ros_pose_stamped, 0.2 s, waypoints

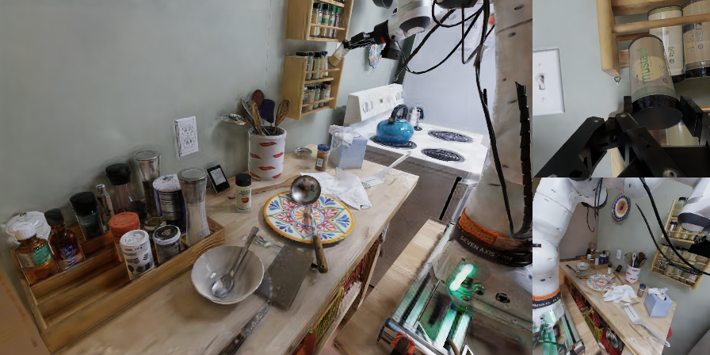R 655 -445 469, 93 6 -35, -3 100 7, 50. Camera 28 646 459, 62 -63 -46, -69 -72 5
pose: {position: {x: 0.6546, y: -0.4449, z: 0.4692}, orientation: {x: 0.007, y: 0.823, z: 0.039, w: 0.567}}
gripper: {position: 0.0497}

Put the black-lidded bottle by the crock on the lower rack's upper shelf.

pose: {position: {x: 0.6781, y: -0.4521, z: 0.4510}, orientation: {x: 0.000, y: 0.832, z: 0.007, w: 0.554}}
gripper: {position: 0.0100}
